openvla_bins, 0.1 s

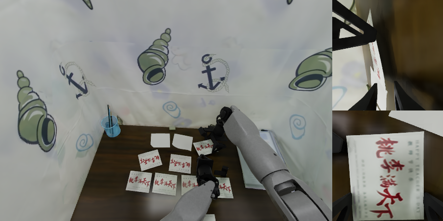R 237 185 883, -29 80 52, -20 -59 79, 89. L 183 239 829, 9 -32 94, -6 94 33, 21. Base. Camera 808, 0 -66 -75

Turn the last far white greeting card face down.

130 127 129 129 129 129 234 129 124 132 129 128 129 61 128 128 128
